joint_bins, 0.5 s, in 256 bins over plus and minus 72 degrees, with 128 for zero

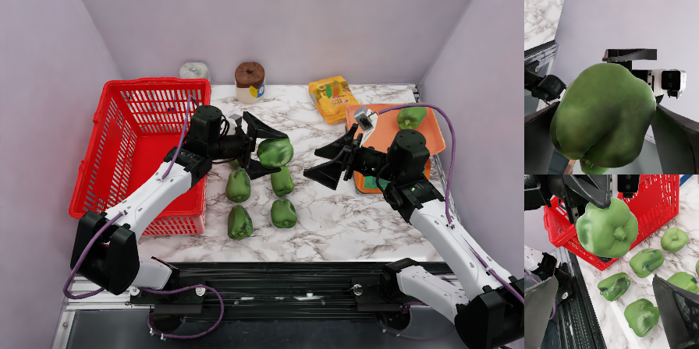R joints 17 57 44 9 -50 23, 246 -82 309, 39 92 -5, 81 -37 -45, 102. L joints -26 80 59 -1 45 -96, 279 6 296, 27 -92 -28, 43 -15 89, 89. Camera -159 45 959, 49 0 -87, 0 -100 0

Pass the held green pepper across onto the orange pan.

148 153 139 148 146 134 252 128 128 128 128 128 128 119
